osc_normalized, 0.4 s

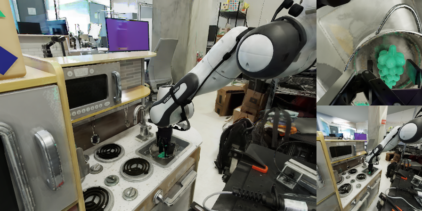R 689 -185 -36, 0 0 -100, -92 38 0, 51. Camera 241 402 506, 60 -71 -36, -76 -65 3

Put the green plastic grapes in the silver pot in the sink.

[-0.032, 0.001, 0.423, -0.005, 0.005, 0.003, -0.62]
